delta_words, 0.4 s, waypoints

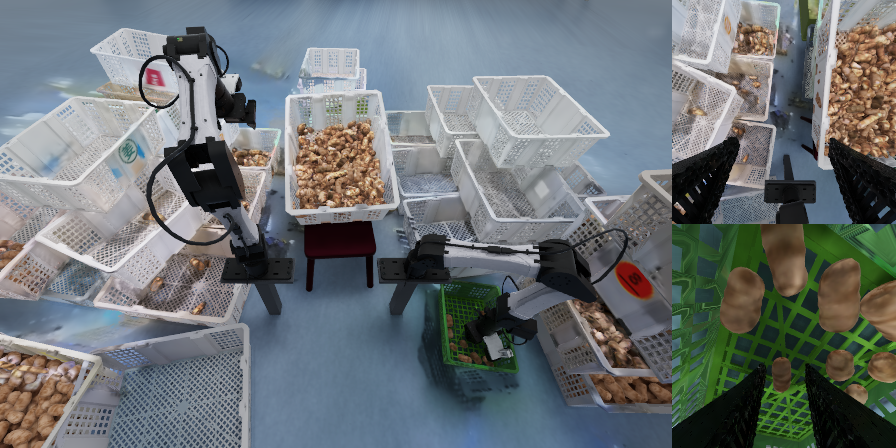R 500 1018 302, -2 100 0, -96 -2 -29, 42. L -270 419 680, 2 88 47, 100 -2 1, 94. Camera 1039, 1 78 62, 100 -1 0

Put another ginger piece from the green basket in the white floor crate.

R right 2 up 2 tipaway 0 close 5 L right 0
